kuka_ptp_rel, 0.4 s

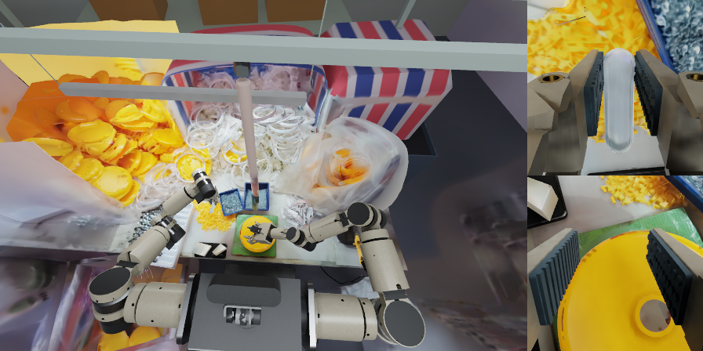R joints 1 99 133 95 17 -22 -86, 309 53 138, 19 61 -77, 95 -30 -1, 40. L joints -141 -97 139 -76 -36 114 -48, 468 257 101, 0 1 -100, -13 -99 -1, 18. Camera 33 -43 1219, 48 3 -88, 6 -100 0

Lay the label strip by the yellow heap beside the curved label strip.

R: PTP_REL {A1 1.51, A2 2.18, A3 -0.88, A4 -0.87, A5 3.82, A6 -0.37, A7 1.18}
L: PTP_REL {A1 9.00, A2 -9.76, A3 -0.15, A4 -12.09, A5 9.85, A6 11.80, A7 -41.38}
L: GRIP(12.6)
